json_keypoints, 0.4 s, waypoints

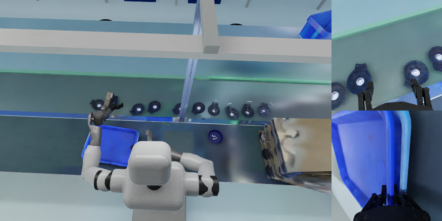R 280 211 51, 16 74 -66, -7 -66 -75, 11. L 571 339 209, 79 -20 -58, -25 -97 -2, 72. Camera -86 -47 1395, 46 2 -89, 5 -100 1
{"right": {"points": [260.6, 122.9, 130.4, 281.0, 221.4, 63.1, 278.8, 200.8, 39.6]}, "left": {"points": [476.4, 362.6, 278.8, 559.4, 294.5, 208.1, 582.8, 383.9, 209.9]}}

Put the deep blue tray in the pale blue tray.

{"right": {"points": [261.3, 125.7, 136.8, 282.1, 229.0, 74.9, 278.8, 197.9, 39.7]}}
